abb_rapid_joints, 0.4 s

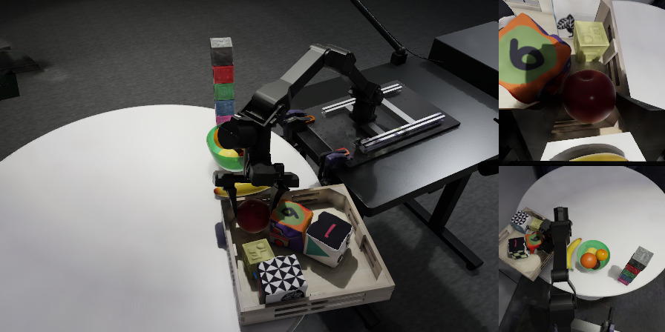R joints 19 138 122 -45 -21 -49, 530 244 50, 31 48 -82, 93 -34 16, 75. Camera 822 775 741, -35 -65 -67, -88 47 0
MoveAbsJ [18.8,138.4,121.9,-44.5,-20.6,-48.9], vmax, fine, tool0;
g_MoveTo 74.6;

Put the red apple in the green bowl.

MoveAbsJ [19.1,137.3,124.9,-48.4,-20.5,-48.6], vmax, fine, tool0;
g_MoveTo 69.5;
